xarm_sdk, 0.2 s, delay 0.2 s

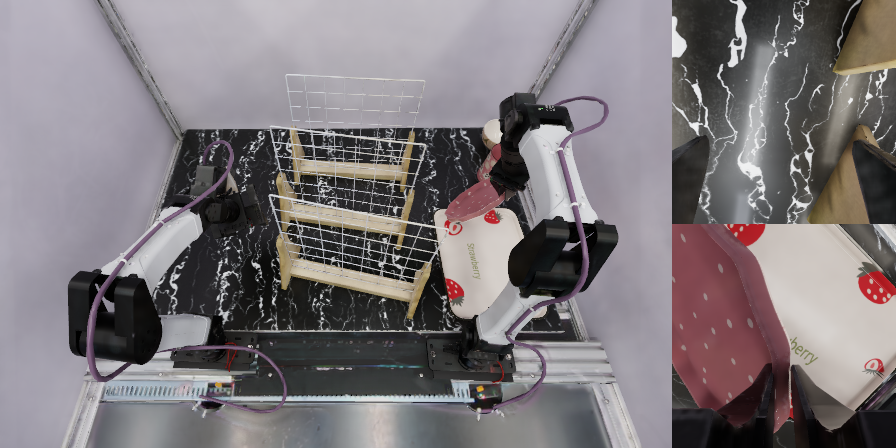R 333 -381 205, 18 -43 -89, -72 -67 18, 10. L 292 252 97, 52 -13 -84, 21 -94 27, 88. Camera -142 -5 854, 51 3 -86, 4 -100 -1
right.set_servo_cartesian([333.4, -381.4, 205.4, 168.7, -25.3, -42.2])
right.set_gripper_position(95)
left.set_servo_cartesian([292.3, 251.7, 97.0, 162.2, -27.5, 21.2])
left.set_gripper_position(850)

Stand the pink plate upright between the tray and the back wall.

right.set_servo_cartesian([409.6, -369.1, 192.4, 176.4, -27.9, -47.4])
right.set_gripper_position(0)
left.set_servo_cartesian([292.5, 251.7, 97.1, 162.2, -27.6, 21.2])
